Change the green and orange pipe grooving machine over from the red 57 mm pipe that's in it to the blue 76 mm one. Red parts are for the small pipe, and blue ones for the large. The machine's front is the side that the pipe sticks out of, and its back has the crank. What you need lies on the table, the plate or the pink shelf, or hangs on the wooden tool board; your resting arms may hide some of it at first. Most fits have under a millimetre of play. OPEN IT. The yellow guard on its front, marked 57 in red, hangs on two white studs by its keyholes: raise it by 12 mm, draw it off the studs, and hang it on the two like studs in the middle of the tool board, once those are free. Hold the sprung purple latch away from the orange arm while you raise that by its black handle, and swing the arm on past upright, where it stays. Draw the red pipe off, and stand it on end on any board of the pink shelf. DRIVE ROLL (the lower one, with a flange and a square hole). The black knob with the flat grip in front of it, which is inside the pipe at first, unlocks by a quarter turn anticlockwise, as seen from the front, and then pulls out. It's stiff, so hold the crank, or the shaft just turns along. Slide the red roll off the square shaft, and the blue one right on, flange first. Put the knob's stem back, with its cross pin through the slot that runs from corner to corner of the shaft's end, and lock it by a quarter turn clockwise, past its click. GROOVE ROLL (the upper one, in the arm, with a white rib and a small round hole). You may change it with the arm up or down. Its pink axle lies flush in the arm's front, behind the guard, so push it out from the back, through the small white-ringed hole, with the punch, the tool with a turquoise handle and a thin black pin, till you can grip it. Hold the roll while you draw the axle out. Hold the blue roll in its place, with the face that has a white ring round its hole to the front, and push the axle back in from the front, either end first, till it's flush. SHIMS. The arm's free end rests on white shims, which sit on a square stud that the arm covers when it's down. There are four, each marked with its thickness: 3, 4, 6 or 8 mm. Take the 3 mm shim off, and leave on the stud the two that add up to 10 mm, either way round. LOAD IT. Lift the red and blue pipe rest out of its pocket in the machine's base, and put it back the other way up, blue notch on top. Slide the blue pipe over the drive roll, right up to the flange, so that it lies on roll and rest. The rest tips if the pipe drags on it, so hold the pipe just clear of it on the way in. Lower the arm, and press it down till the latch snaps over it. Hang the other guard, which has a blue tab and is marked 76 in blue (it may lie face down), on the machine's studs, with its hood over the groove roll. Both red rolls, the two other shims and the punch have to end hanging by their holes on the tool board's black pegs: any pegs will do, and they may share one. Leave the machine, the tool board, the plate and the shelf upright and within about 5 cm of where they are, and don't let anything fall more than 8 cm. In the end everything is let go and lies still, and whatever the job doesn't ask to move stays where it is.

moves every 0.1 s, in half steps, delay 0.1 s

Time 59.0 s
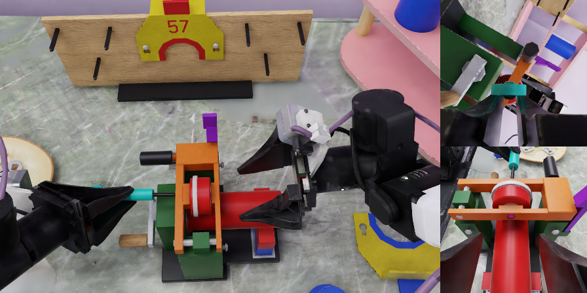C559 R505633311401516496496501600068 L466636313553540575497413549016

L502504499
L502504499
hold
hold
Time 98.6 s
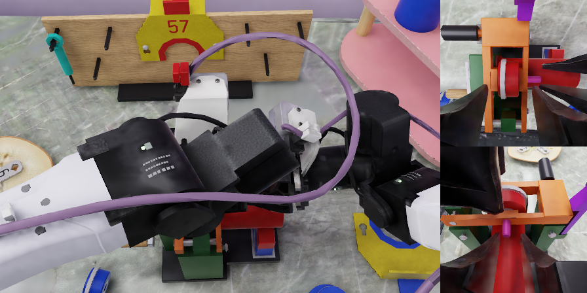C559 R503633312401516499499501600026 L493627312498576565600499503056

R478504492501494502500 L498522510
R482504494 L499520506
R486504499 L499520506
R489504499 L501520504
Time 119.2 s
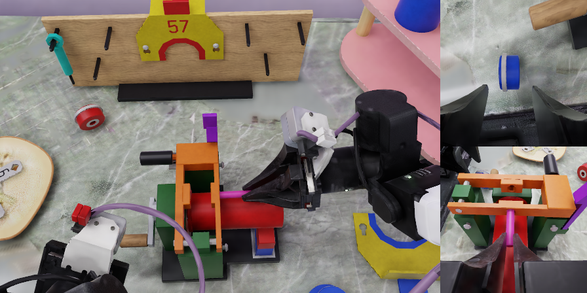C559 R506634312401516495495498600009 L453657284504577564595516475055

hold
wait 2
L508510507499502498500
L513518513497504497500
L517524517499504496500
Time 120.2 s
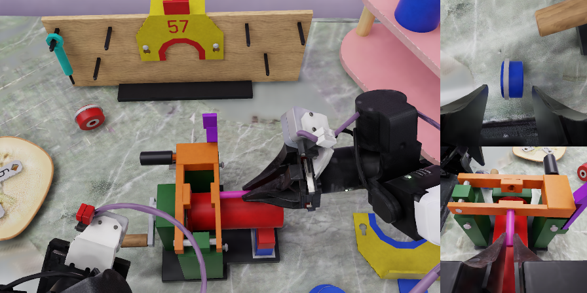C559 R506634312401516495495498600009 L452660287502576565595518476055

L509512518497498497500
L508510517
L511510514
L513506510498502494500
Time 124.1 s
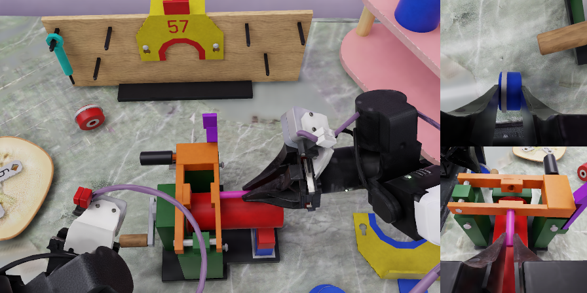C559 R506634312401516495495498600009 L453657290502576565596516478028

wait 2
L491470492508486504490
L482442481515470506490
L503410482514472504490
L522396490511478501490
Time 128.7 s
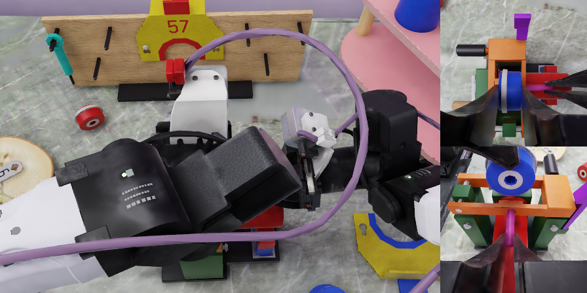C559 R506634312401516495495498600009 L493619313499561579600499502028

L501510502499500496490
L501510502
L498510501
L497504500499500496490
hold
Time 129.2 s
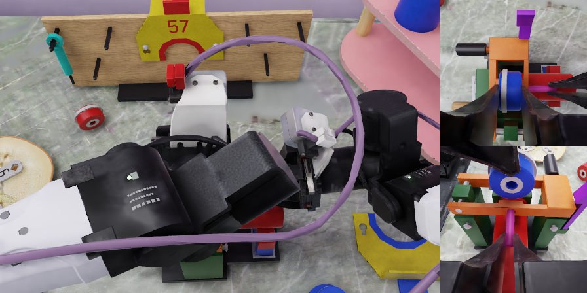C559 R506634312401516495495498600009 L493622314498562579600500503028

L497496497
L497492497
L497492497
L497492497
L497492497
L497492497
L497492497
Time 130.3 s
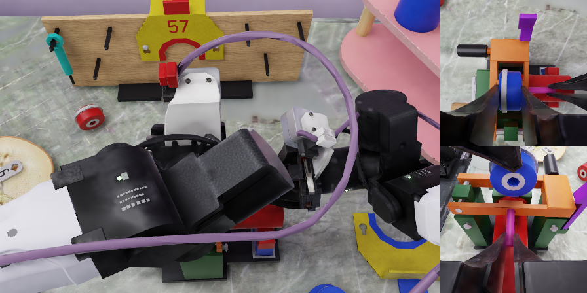C559 R506634312401516495495498600009 L492621314498561579600497504028

L503506497
L503504497
L502504499
hold
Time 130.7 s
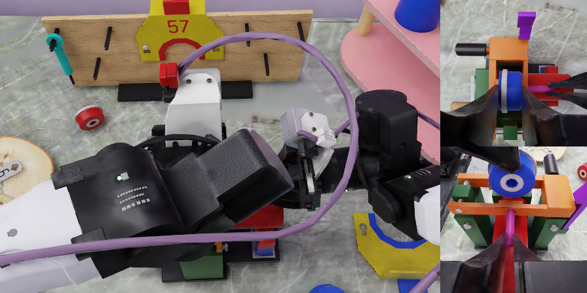C559 R506634312401516495495498600009 L492621314499562579600497503028

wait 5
L500508500
L500514500
L500518500
L503522500
L500520500
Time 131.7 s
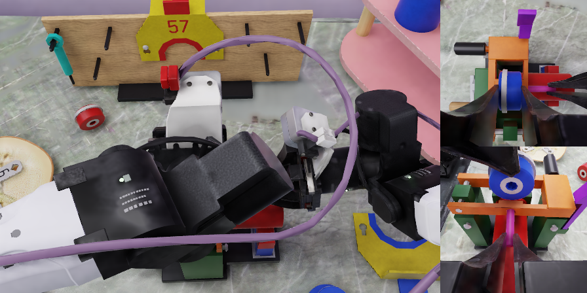C559 R506634312401516495495498600009 L492622313499562578600497503028

L500520500
L500518500
L501516502
L501516502
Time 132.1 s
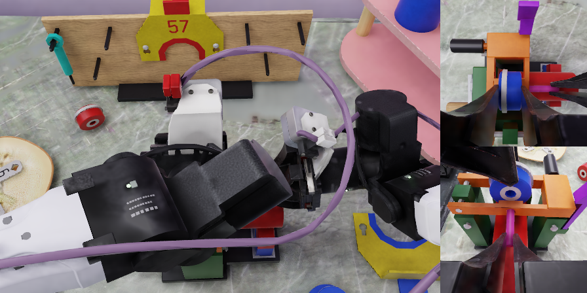C559 R506634312401516495495498600009 L492625313499563578600498503028

L500516503
L500516503
L500516503
L500514503
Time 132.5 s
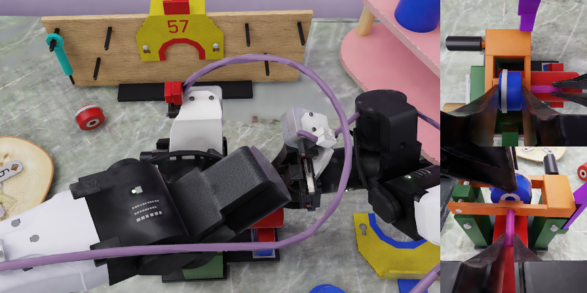C559 R506634312401516495495498600009 L492628313499563578600498503028

L500514503
L500508503
hold
L500500500500500500490
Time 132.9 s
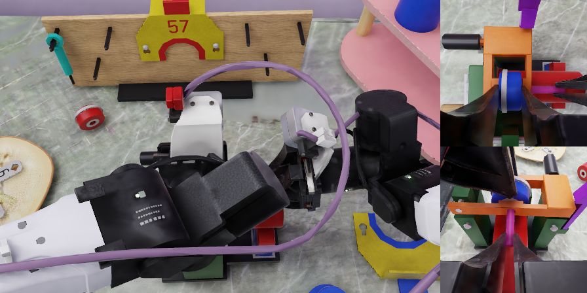C559 R506634312401516495495498600009 L492630313499563578600498503028

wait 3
R495500504502502499491
R489500506502504499491
R485500510502506499491
R486500511503506500491
R480500511504506499491
R480502511504506499491
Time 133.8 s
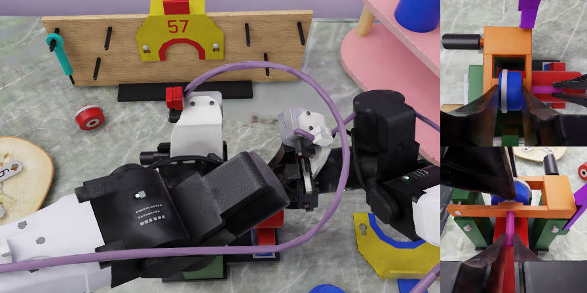C559 R505634312401516495495499600009 L492630313499563578600498503028

R480502511504506499491
R480500511506506501491
R479500512506506501491
R479498512507504499491
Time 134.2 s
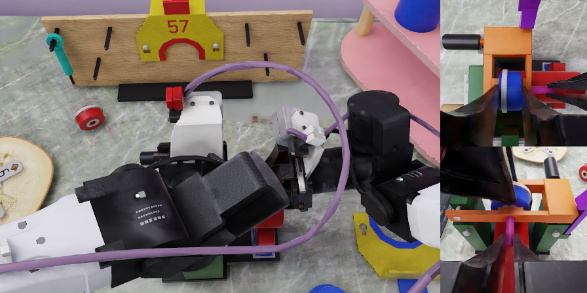C559 R504634311401516495495500600009 L492630313499563578600498503028

R478498508507502499491
R478498502506502501491
R479498499504500499491
R482498499
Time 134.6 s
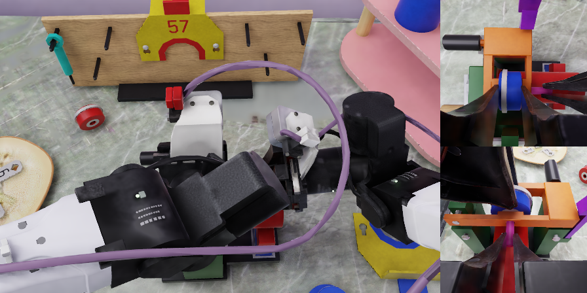C559 R502634311401516496495499600009 L492630313499562578600498503028

R484500500
R487500500
R487500500
R487500500
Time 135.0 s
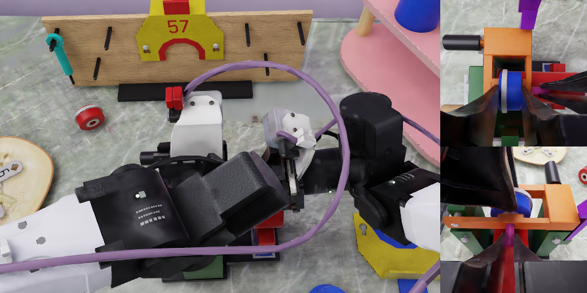C559 R501634311401516496496498600009 L492630313499563578600498503028

R487500500
R490500500
R493500501
R496498501
hold
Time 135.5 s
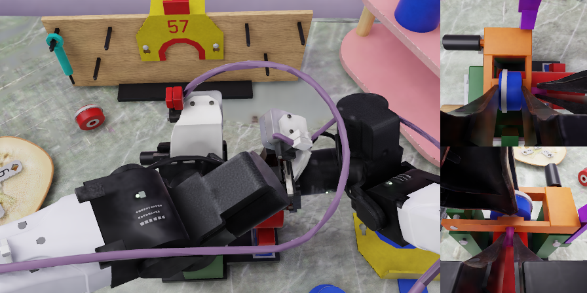C559 R500634311401516496495497600009 L492630313499563578600498503028

hold
hold
hold
R500500500498500501514
R501500502500500500511
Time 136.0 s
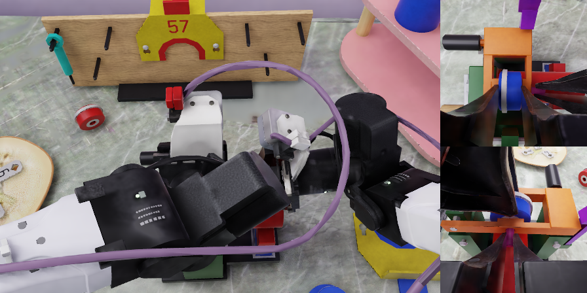C559 R500634311401516496495497600009 L492630313499563578600498503028

R501500502500500500510
R504494505
R503490507505502503500
R503488507505502503500
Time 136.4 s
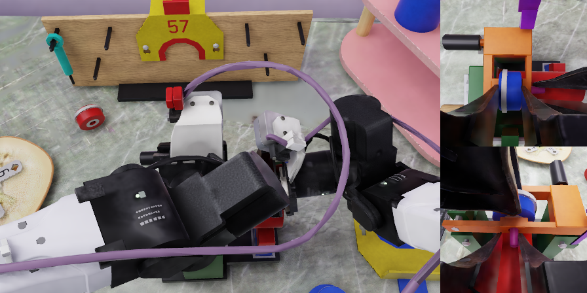C559 R499635310402517494494500600020 L492630313499563578600498503028

R512490508
R518490509503502503500
R522490508
R525492506500502503500
R524492501
R525492496500500503500
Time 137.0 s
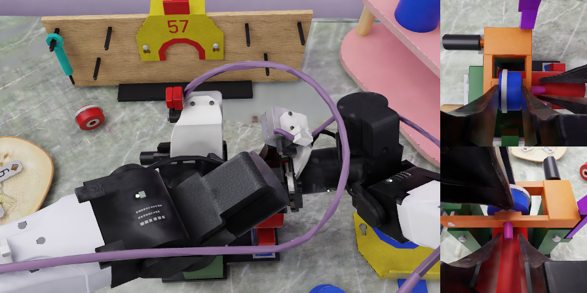C559 R501635312401517496497501600020 L492630313499563578600498503028

R525492496
R519494492
R514498492
R510500490
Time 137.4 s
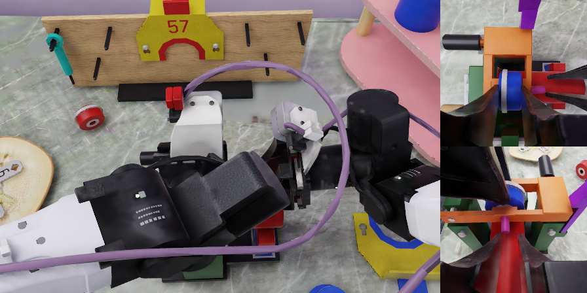C559 R503634313401516498498502600020 L492630313499563578600498503028

R508500488
R508500491
R508500491
R508500491
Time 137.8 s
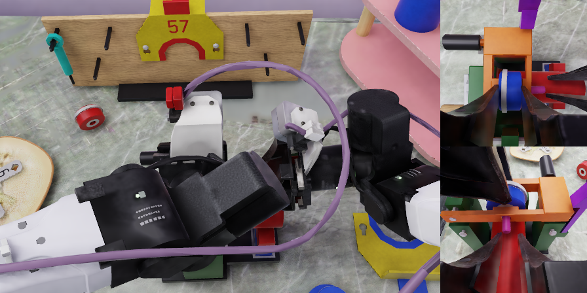C559 R504634313401516497497501600020 L492630313499563578600498503028

R507502492
R503504495
R500504497
hold
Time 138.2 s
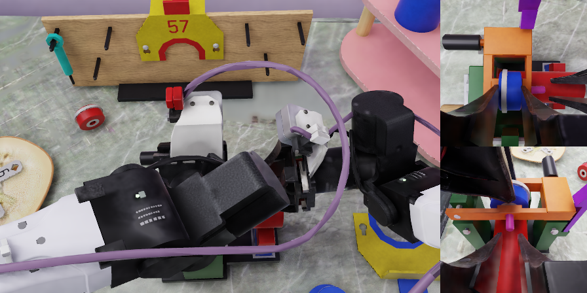C559 R505634312401515496496501600020 L492630313499563578600498503028

hold
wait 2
R500502500497500500480
R500502500497502500480
R500502500497500500488
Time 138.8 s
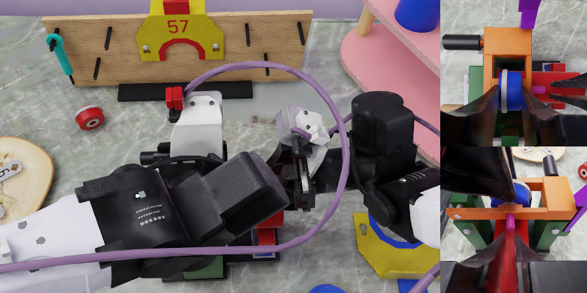C559 R505634312401515496496501600006 L492630313499563578600498503028

hold
hold
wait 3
R494500505500502500500
R488498507
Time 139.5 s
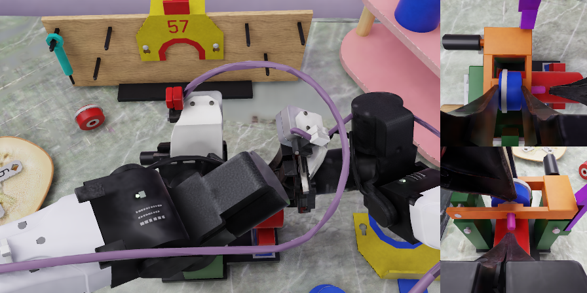C559 R505634311401515496496501600000 L492630313499563578600498503028

R482498509502504499500
R480498514504506499500
R477498513504506499500
R473496511506504501500
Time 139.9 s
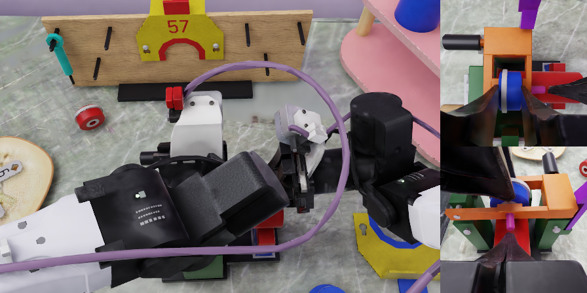C559 R504634312401516497498503600000 L492630313499563578600498503028

R472496513506502501500
R470494511506502501500
R469492512507502499500
R466488509508502501500
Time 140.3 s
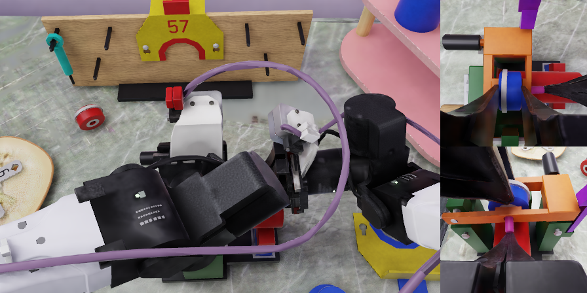C559 R503635312401516497498505600000 L492630313499563578600498503028

R465488505510500502500
R467484501510498502500
R468482498511496504500
R469480497511494504500
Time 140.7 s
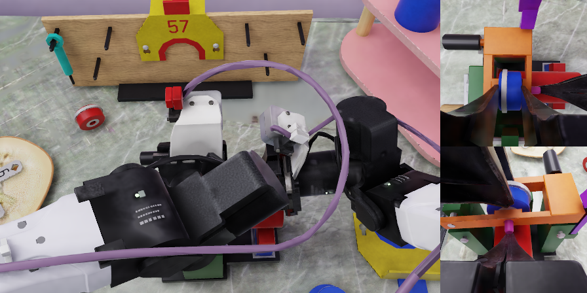C559 R501636312402518498499507600000 L492630313499563578600497503028

R472478497512494506500
R474478500512494506500
R476476499512494506500
R477476500512494506500
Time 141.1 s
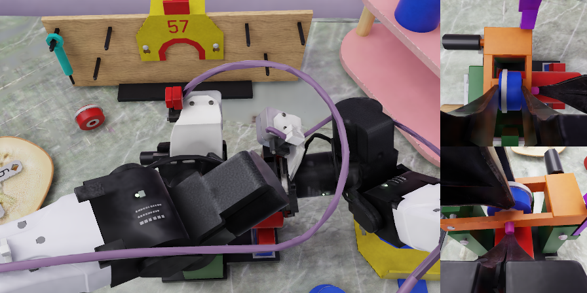C559 R500637311402519498499507600000 L492630313499563578600497503028

R477476500512494506500
R478476502511494507500
R483474504511496507500
R500500500500500500500
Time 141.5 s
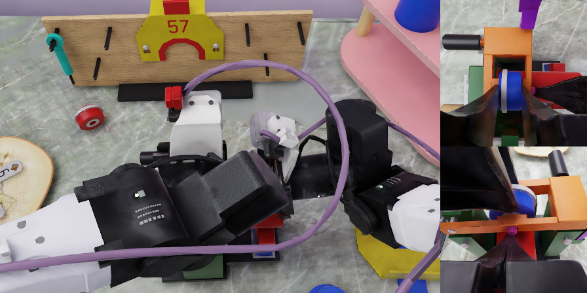C559 R498637310402519497498507600000 L492630313499563578600497503028

R500500500
R503500500
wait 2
R521500494500496500500 L500500500500500500526
R537500485498492501500 L500500500500500500526
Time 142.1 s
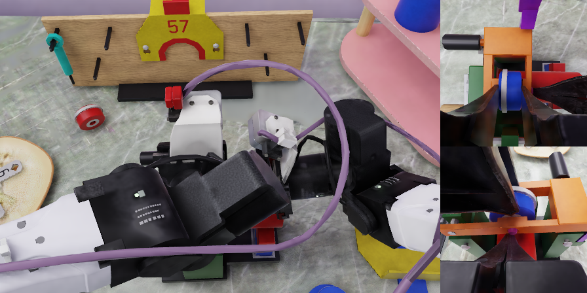C559 R498637310402519496498507600000 L492630313499563578600497503029

R553500496500496500500 L500500503500500500522
R563502505499502498500 L504496505
R556504512499508498500 L505494506
R539508504497506497500 L502484496506498498500
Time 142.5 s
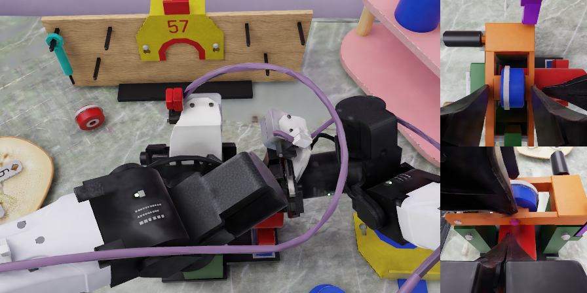C559 R502636310402517495496505600000 L492631312499565576600499503052

R525510496495504497500 L497478490506496498500
R521512494495502497500 L493472485507494499500
R522510495495504497500 L493468485507494499500
R522510495495504497500 L498464488507494497500
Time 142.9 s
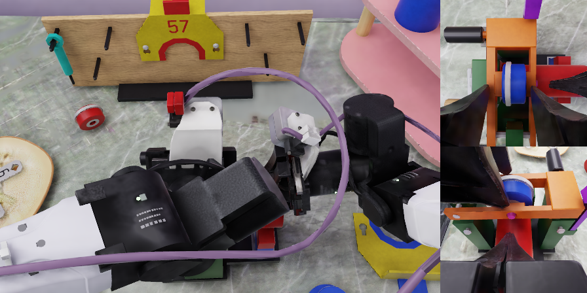C559 R504636311402517495496505600000 L491631311498565576600501502052

R519510495495504497500 L501466492508496494500
R513512494495502497500 L502468490508496494500
R507516492495500497500 L506470488508498494500
R503514495 L507468487507498492500
